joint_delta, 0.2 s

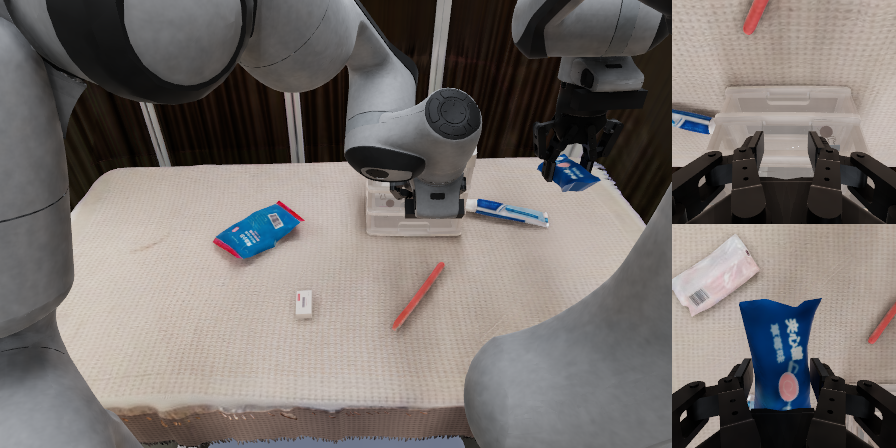R joints -8 3 -8 -123 -4 116 121, 481 -401 235, -18 -3 -98, -1 100 -2, 48. L joints -42 21 2 -120 61 158 42, 512 -164 152, 55 -3 -83, 3 100 -2, 40. Camera -153 -36 675, 75 5 -66, 4 -100 -3

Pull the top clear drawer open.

R499519499517518500502460 L492518505526509481492499
